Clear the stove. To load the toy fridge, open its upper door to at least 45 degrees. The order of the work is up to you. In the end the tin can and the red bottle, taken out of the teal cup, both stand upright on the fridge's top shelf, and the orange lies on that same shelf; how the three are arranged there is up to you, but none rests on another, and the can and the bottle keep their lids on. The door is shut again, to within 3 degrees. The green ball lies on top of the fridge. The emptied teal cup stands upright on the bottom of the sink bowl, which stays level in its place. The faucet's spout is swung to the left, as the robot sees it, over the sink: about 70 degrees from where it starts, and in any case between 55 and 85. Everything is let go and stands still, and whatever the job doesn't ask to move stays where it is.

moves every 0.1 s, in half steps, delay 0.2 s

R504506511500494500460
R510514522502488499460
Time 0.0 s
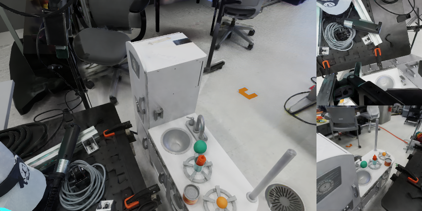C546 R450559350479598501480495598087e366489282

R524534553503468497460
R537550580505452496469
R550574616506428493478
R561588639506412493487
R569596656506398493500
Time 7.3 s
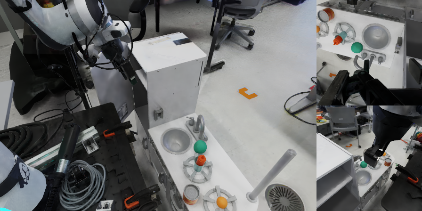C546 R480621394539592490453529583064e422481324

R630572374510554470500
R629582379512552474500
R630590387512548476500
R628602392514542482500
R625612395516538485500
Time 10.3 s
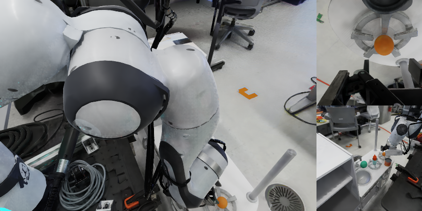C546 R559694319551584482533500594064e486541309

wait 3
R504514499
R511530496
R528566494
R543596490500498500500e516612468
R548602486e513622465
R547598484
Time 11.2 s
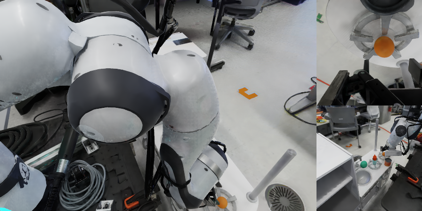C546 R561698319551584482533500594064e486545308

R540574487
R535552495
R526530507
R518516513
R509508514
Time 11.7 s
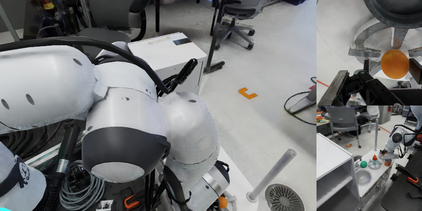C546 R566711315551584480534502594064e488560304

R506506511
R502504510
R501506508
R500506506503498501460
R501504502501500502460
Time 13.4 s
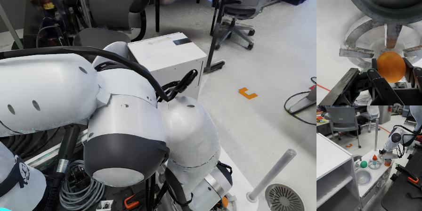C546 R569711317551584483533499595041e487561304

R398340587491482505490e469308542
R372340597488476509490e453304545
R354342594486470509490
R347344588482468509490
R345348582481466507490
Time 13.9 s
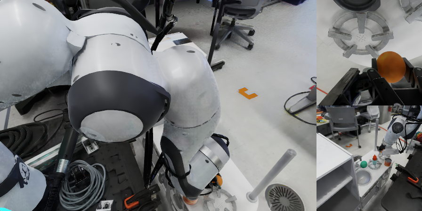C546 R560691332550586489522500598041e485540310

R348352583481464505490
R347360588482462503490
R350366591484460497490
R351378599487458494490
R355388602489456489490
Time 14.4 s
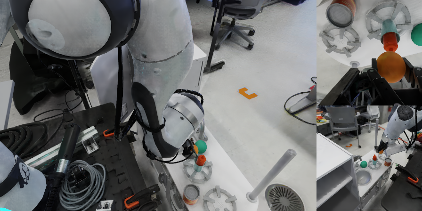C546 R536670354545589496497505600041e474516318

R360402606492454484490
R364412609493452481490
R370424615498450477490
R377432621501450474490e430450524
R381442626506450470490e439462525
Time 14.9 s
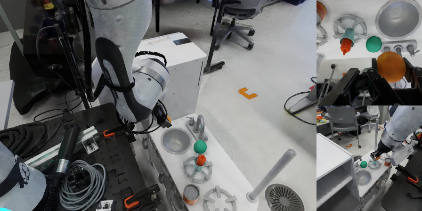C546 R510656379547588509469507595041e460502326

R382448630510448469490
R387452630512450470490
R391454631512450470490
R407460616514458474490
R418466601512464476490
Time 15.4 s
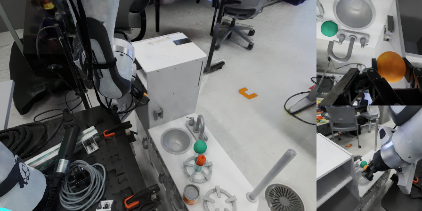C546 R489650404551582527442509581041e453498332

R443474571510474481490
R461480551508482486490
R482484530507488489490
R494486517505492492490
R500488511505494492490
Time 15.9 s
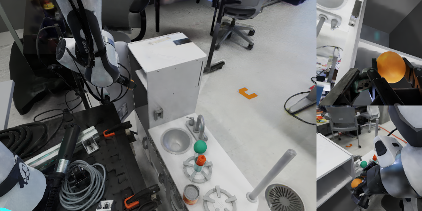C546 R473645422551575542427512567041e448498339

R499488509506496493490
R499490509506498493490
R498490507506498493490
R496490506504498494490
R494492502
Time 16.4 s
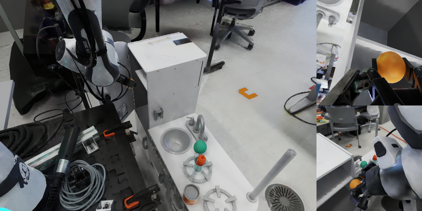C546 R473645423552574544426513566041e448499339

R495494498
R496496495
R498496494
R499496496
R501494497
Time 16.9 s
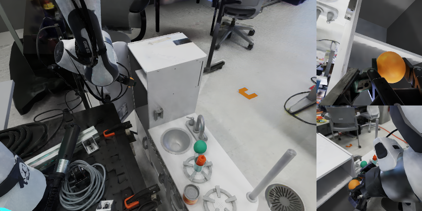C546 R473644424553572545425513565041e448499339

R501494497
R502494499
R501494497
R501496497
hold
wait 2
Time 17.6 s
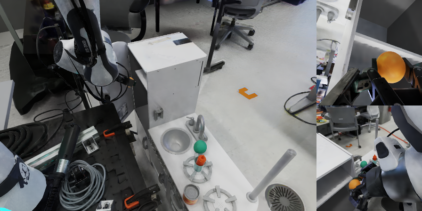C546 R473644424553572545425514565041e447498339

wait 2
R508504514502498499490
R514506527506498498490
R537516565512492491490
R555526601518488487490
R575546636523486483490
R585568656527486481490
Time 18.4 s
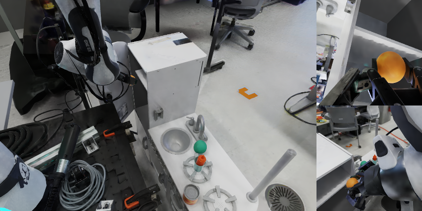C546 R475642427555568549424514564041e448500340

R581588651525490480490
R574602641523494481490
R559608617517498483490
R551602601513500482490
R539590569507502489490e504610562
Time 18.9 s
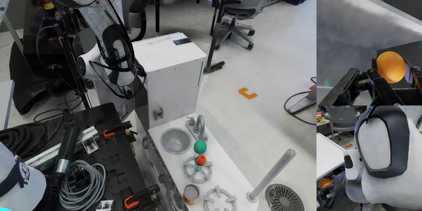C546 R488647451559549564422515560041e456515349

R530576544502502495490e492582552
R523556526
R516536515
R514528508498500501514
R513528501498500501513
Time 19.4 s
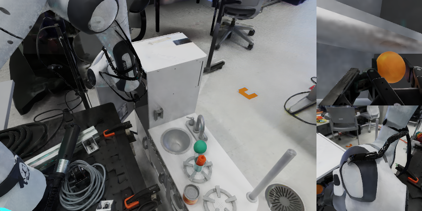C546 R492657462562542566423517561041e457529358

R512530498496500501513
R509532496496500501507e487516518
R498518490e482500515
R485500484
R459468460495500508500
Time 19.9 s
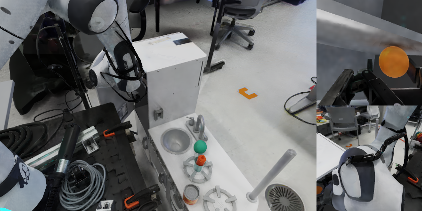C546 R494658462562541566423517562054e457530359

R440440433490500514500
R417420388480498531500
R399406356469498544500
R405404333466504551500
R418406322468510551500
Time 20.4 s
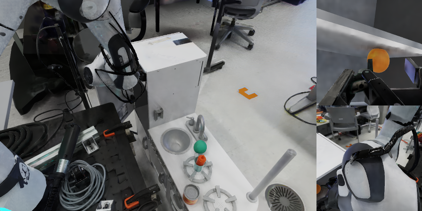C546 R485657456556551566420513558054e453523357

R451426313475528546534
R477450310479542542534e477400393
R517478306487566535531e490428405
R547500303490584531522
R572516306495600527514
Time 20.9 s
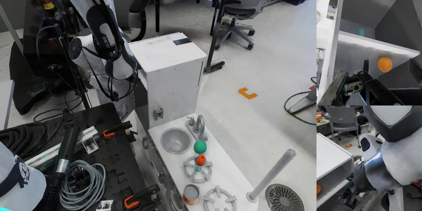C546 R476645429542576549426497567069e448501342

R586522314498608522505
R596524323498614518500
R597524327498616518500e529496446
R594526330498616518500e537504445
R593532328498616518500
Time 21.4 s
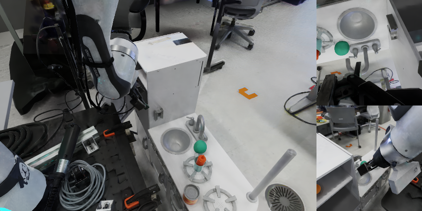C546 R492650397549585518483490598087e452497332

R591546327496616518500
R588556332496614518500
R587572341495608515500
R586586348492602514500
R579608357486592509500
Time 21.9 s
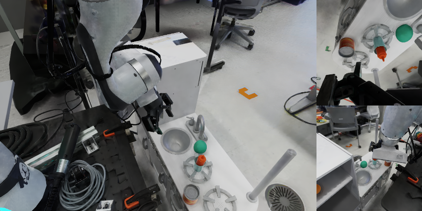C546 R513655366541589482555491583087e460500324

R571626366484584508500
R558646386478572504500
R546660401472564500500e576660544
R532650426472552500500e559656555
R525636441474542499500
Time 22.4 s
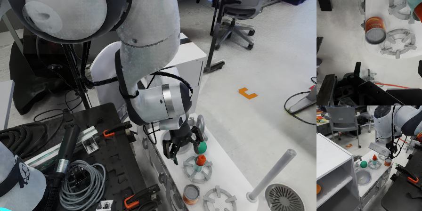C546 R530672338523587456591497542087e473516321

R514600465478530500500
R508572476484522502500
R501542485491516504500e504552528
R494520489493512505500e499526520
R486508492496508506500
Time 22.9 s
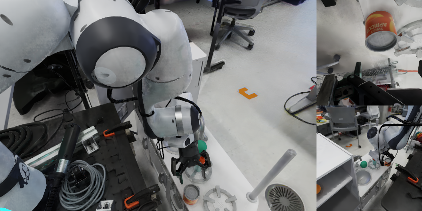C546 R536692329515580442597498523087e480537328

R482504496497504508500
R477506496497504510500
R476506492497504510500
R478506491497502508500
R483504496498500507500
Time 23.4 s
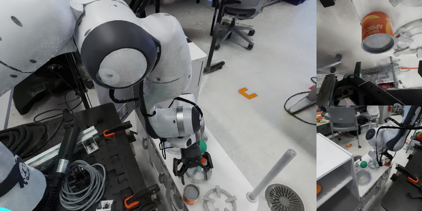C546 R538693328514579440598497519087e480540330

R489502498
R494498500
R496496501
R498496501
hold
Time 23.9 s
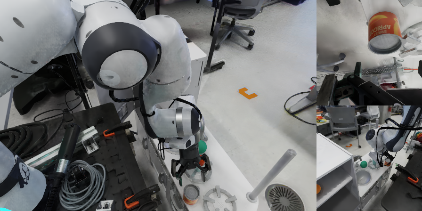C546 R535694327511579439598500519087e480540330

hold
hold
hold
hold
hold
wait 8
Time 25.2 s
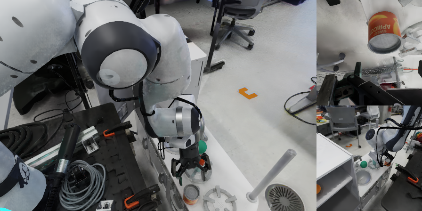C546 R535693328511579439598501519087e480540330

hold
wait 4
R503512501495500498500
R504520500490498497500
R506542498483498496500
R511562500478496493500
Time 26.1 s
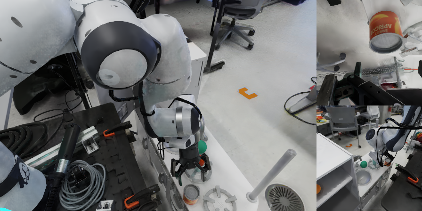C546 R535693327511579439598501519087e480540330

R517578500483496494500e485598563
R521584499486496492500e485600561
R523584493490498491500
R526582496495496493500
R526580495500498494500
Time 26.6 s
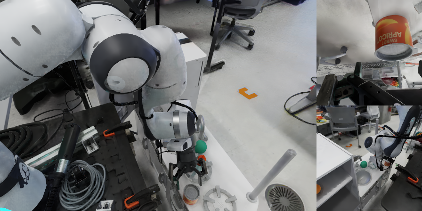C546 R533701325511573433598503519087e480548335

R525578493502498493500e485582529
R524566495502498493500e482572532
R523554500500496494500
R522538509498494494500
R521528511499494496500
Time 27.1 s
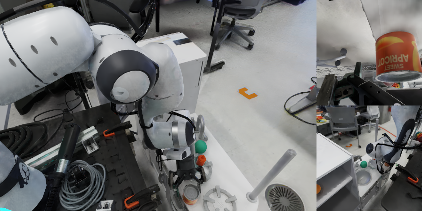C546 R533711322511573432598502518087e479558338

R523522510500496496500
R522520507e479530534
R519518506e477530536
R519518506499494496500
R514516510499494496460
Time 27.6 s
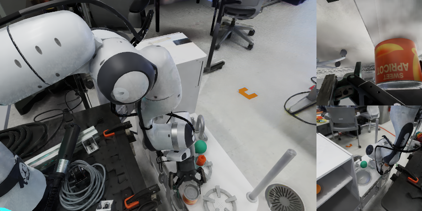C546 R534713322511573432598502518087e478561340

R509514507499496498460
R507510502500498500460e487514518
R505504496500500500460e489508517
R504498494500500500460
R499498496500500500460
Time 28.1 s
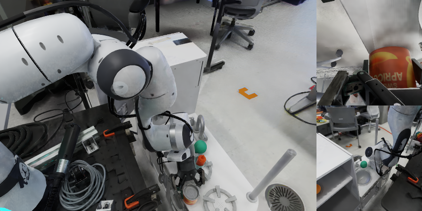C546 R536716324514572432598500521066e475565345

R497498497500500500460
R495498498501502502460
R496484500e488486519
R496468500e484472525
R495424508
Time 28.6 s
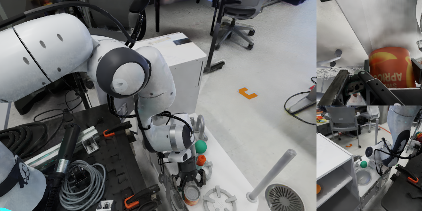C546 R537716323514572432598500521064e473565346

R490382514
R484336525500498500490
R478304532
R458288542501488508490e441294524
R439286547500478513490e425288516
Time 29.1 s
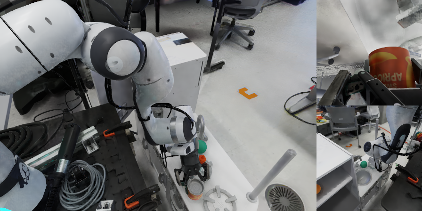C546 R540703326516572432598498522063e470556351

R412296557500462517490
R394310566501450521490
R381328575502434523490
R374342580505422524490
R368366592504412522490
